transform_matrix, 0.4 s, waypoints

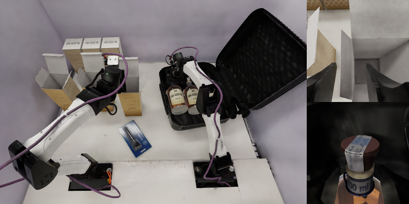R 503 -129 51, 28 21 -94, 15 -97 -18, 60. L 356 169 268, 89 3 -46, 3 -100 0, 44. Camera -108 10 852, 52 -2 -85, -1 -100 1
right matrix: 0.949 0.151 0.276 0.503 0.093 -0.973 0.213 -0.129 0.301 -0.176 -0.937 0.051; gripper: 0.060
left matrix: 0.463 0.034 0.886 0.356 0.020 -0.999 0.028 0.169 0.886 0.004 -0.463 0.268; gripper: 0.044

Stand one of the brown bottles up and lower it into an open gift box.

right matrix: 0.951 0.140 0.277 0.503 0.082 -0.975 0.208 -0.130 0.299 -0.175 -0.938 0.053
left matrix: 0.468 0.038 0.883 0.367 0.013 -0.999 0.036 0.172 0.883 -0.006 -0.468 0.246
